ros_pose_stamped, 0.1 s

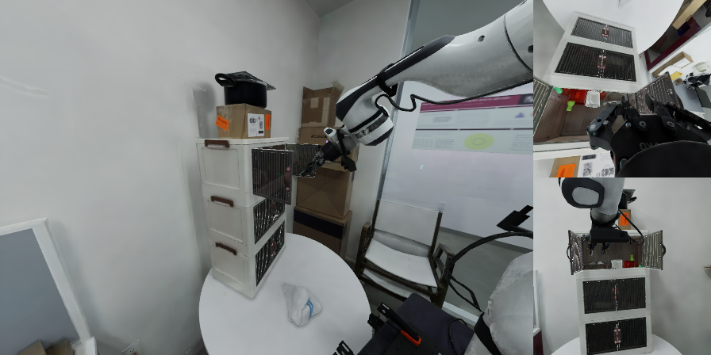R 545 -43 674, 53 51 -67, -69 72 0, 42. Camera 71 404 831, 84 -48 -26, -50 -87 -2
pose: {position: {x: 0.5446, y: -0.0429, z: 0.6742}, orientation: {x: -0.342, y: 0.848, z: 0.151, w: 0.377}}
gripper: {position: 0.0419}

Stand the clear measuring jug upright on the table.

pose: {position: {x: 0.6044, y: -0.0579, z: 0.6797}, orientation: {x: -0.335, y: 0.844, z: 0.157, w: 0.387}}
gripper: {position: 0.0424}
